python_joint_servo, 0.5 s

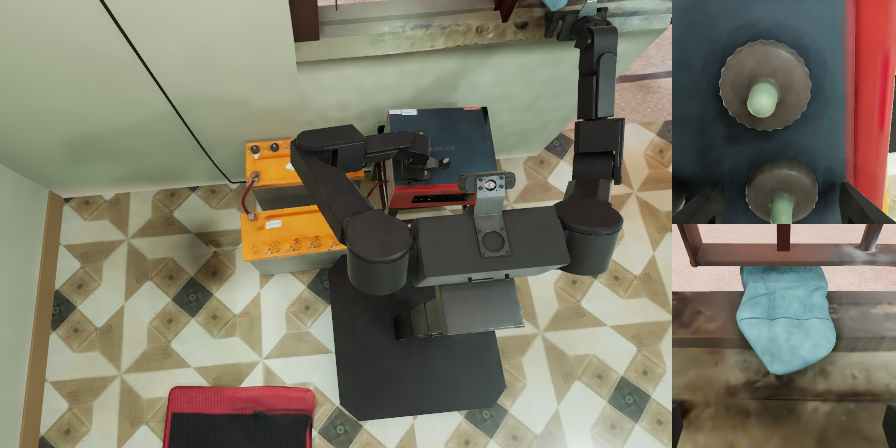R joints -47 35 11 -76 -37 -1 57, 647 -401 938, 89 0 -47, 0 -100 1, 99. L joints 60 -19 -98 90 54 -22 -73, 347 18 637, 0 -1 -100, -99 16 0, 56. Camera -165 293 1837, 29 -2 -96, -8 -100 0
right.servo_j([-0.821, 0.619, 0.196, -1.323, -0.639, -0.013, 0.994])
right.gripper.move(0.099)
left.servo_j([1.053, -0.324, -1.702, 1.568, 0.947, -0.380, -1.269])
left.gripper.move(0.056)

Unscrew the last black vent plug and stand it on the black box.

right.gripper.move(0.100)
left.servo_j([1.171, -0.331, -1.713, 1.667, 1.077, -0.329, -1.335])
left.gripper.move(0.058)
